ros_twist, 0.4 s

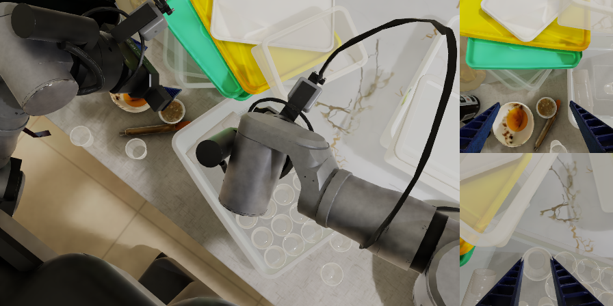R 418 80 93, 57 3 -82, 6 -100 0, 40. L 340 326 166, 55 -13 -82, -25 -97 -2, 103. Camera 173 41 821, 18 14 -97, 61 -80 0

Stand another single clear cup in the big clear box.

right_twist: {linear: {x: 0.002, y: 0.011, z: -0.011}, angular: {x: 0.00, y: 0.01, z: 0.04}}
right_gripper: {position: 0.037}
left_twist: {linear: {x: 0.000, y: 0.000, z: 0.000}, angular: {x: 0.00, y: 0.00, z: 0.00}}
left_gripper: {position: 0.103}
